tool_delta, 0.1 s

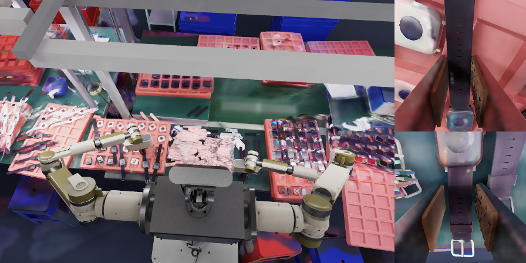R 284 1335 430, 0 100 -1, 100 0 -9, 28. L -318 1296 556, 0 100 -1, 97 0 25, 19. Camera 1357, 1 88 47, 100 -1 0

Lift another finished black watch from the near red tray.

R500500500500500500499 L500500499500500500495
